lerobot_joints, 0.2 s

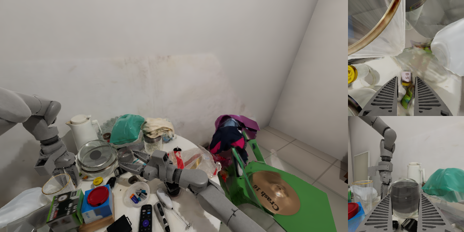R joints -40 -11 -37 -82 15 6 34, 506 243 152, 37 93 0, 93 -37 0, 69. L joints -47 39 156 -36 66 -66 33, 462 518 29, -10 -5 -99, -16 99 -3, 43. Base. Camera 42 23 642, 87 0 -50, 0 -100 -1
{"right_j1.pos": -40.4, "right_j2.pos": -11.1, "right_j3.pos": -37.5, "right_j4.pos": -82.4, "right_j5.pos": 14.8, "right_j6.pos": 6.4, "right_j7.pos": 33.6, "right_grip.pos": 58, "left_j1.pos": -46.9, "left_j2.pos": 39.5, "left_j3.pos": 156.5, "left_j4.pos": -35.9, "left_j5.pos": 65.8, "left_j6.pos": -66.4, "left_j7.pos": 32.7, "left_grip.pos": 36, "forward.pos": 0.0, "left.pos": 0.0, "turn_left.pos": 0.0}

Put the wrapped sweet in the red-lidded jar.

{"right_j1.pos": -40.4, "right_j2.pos": -11.1, "right_j3.pos": -37.5, "right_j4.pos": -82.4, "right_j5.pos": 14.8, "right_j6.pos": 6.4, "right_j7.pos": 33.6, "right_grip.pos": 24, "left_j1.pos": -46.1, "left_j2.pos": 39.3, "left_j3.pos": 156.3, "left_j4.pos": -35.3, "left_j5.pos": 65.6, "left_j6.pos": -66.2, "left_j7.pos": 32.7, "left_grip.pos": 36, "forward.pos": 0.0, "left.pos": 0.1, "turn_left.pos": 0.0}
